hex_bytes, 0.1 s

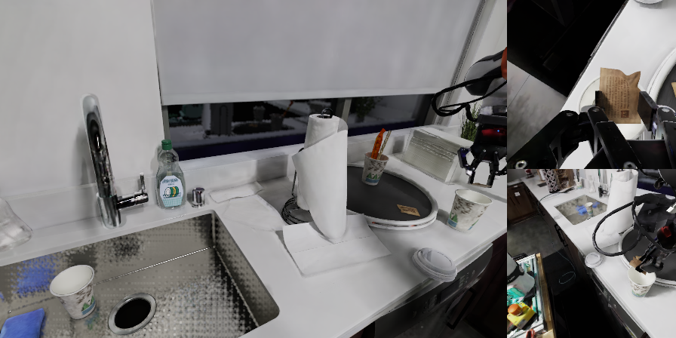R 678 304 633, -21 89 -41, -86 3 51, 39. Camera 468, 2 42 91, 100 -5 0

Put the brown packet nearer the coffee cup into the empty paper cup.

803804801800800800C66
